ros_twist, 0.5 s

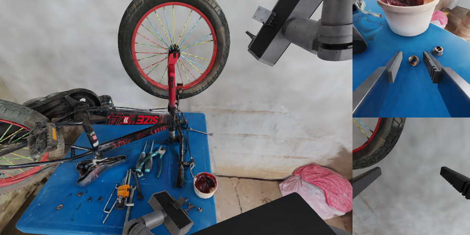R 583 -424 681, 94 -33 0, -12 -32 94, 92. L 432 -184 15, 29 -73 -62, -93 -37 0, 33. Base. Head -19 38. Camera 135 -19 748, 74 -26 -62, -32 -95 0

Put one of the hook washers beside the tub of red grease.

right_twist: {linear: {x: 0.000, y: 0.000, z: 0.000}, angular: {x: 0.00, y: 0.00, z: 0.00}}
right_gripper: {position: 0.092}
left_twist: {linear: {x: 0.000, y: 0.069, z: 0.064}, angular: {x: 0.00, y: 0.00, z: 0.09}}
left_gripper: {position: 0.034}
cmd_vel: {linear: {x: 0.000, y: 0.000}, angular: {z: 0.000}}
head: {pan: 0.00, tilt: 0.00}
